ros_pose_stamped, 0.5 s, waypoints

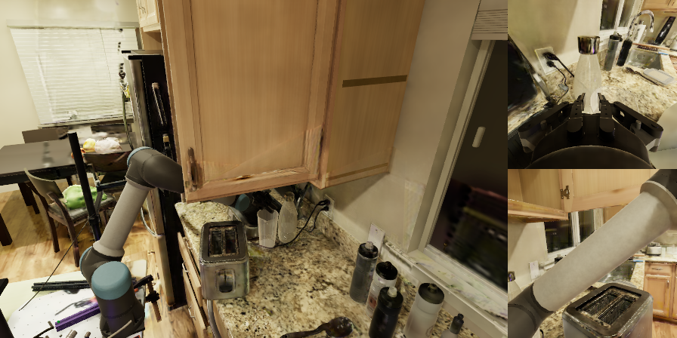R 696 152 182, 48 -74 -47, -82 -57 5, 26. Camera 127 -846 919, 39 82 -42, 90 -43 0
pose: {position: {x: 0.6962, y: 0.1521, z: 0.1822}, orientation: {x: 0.766, y: -0.384, z: 0.447, w: 0.259}}
gripper: {position: 0.0260}

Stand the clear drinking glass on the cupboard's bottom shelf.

pose: {position: {x: 0.6954, y: 0.1517, z: 0.1781}, orientation: {x: 0.767, y: -0.384, z: 0.446, w: 0.254}}
gripper: {position: 0.0261}
